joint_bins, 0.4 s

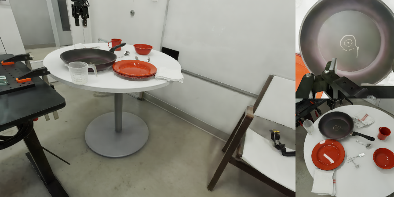R joints 3 6 7 -135 -7 138 21, 481 80 205, -7 -7 -99, 9 99 -8, 89. Camera 29 -756 340, 69 50 -53, 64 -76 11

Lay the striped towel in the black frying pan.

136 148 130 145 125 134 142 255
